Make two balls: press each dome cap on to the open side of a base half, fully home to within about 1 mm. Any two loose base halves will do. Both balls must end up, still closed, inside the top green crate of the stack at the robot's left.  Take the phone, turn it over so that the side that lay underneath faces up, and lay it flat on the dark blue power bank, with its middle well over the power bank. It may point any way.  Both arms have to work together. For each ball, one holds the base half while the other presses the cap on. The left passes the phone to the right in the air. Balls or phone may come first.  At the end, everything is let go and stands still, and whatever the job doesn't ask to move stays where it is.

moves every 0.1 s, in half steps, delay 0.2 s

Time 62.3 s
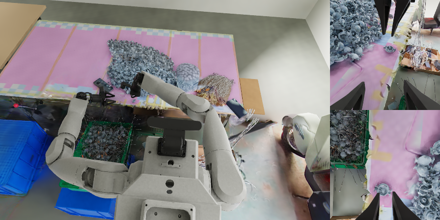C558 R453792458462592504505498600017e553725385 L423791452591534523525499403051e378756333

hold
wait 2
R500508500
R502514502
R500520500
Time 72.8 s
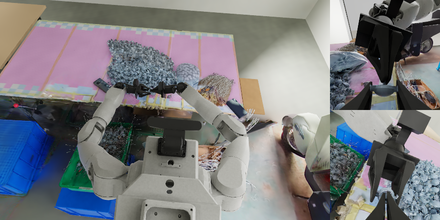C558 R485775458404527510498460591002e602752366 L487777458599500486486508401031e409762361

hold
hold
hold
hold
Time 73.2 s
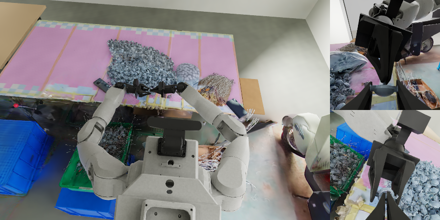C558 R485774458404527509498459591002e602752366 L487777458599500486486508401031e409762361

hold
hold
R500500500500498500514
R498500500500500500507
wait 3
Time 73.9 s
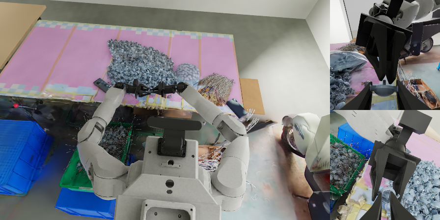C558 R485775458404527509497460592010e602752366 L486777458599500486486508401031e409762361

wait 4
R504498500
R506496499
R512490497
R520486494
R530486497496504502500
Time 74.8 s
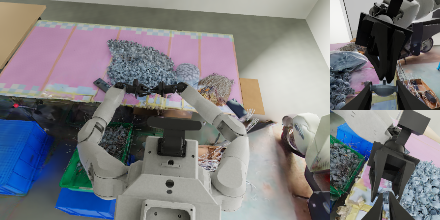C558 R485774458404527509497460591008e602752365 L486777458599500486486508401031e409762361

R536486501492510505500
R539496505487524507540
R541510506479534510540
R545524506471542511529
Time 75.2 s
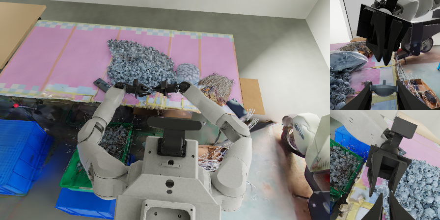C558 R490769458404524514504462592015e607752363 L486777458599500486486508401031e409762361

R545530508467546511509
R545530506467548507500
R545526508466546503500e514542451
R545524508464544497500e504538459
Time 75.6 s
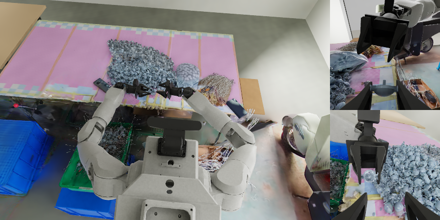C558 R499772462411523539536482592050e613758355 L486777458599500486486508401031e409762361

R543528506461544495500
R534534503461542490500
R533532507461540486500
R525534512462536479500
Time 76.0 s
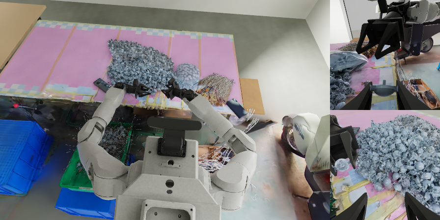C558 R509777466429538560565502576050e614764349 L486777458599500486486508401031e409762361

R511536511462530477500
R505542514462526475500
R508548517461522473500e455470556
R503548514470516479500e485446558
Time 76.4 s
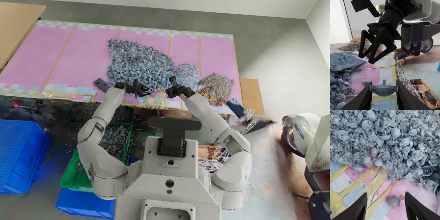C558 R517785468455565562584508554050e608766351 L486777458599500486486508401031e409762361

R510536517478512480500e501436558
R522518526493508487500
R512510519
R502514504
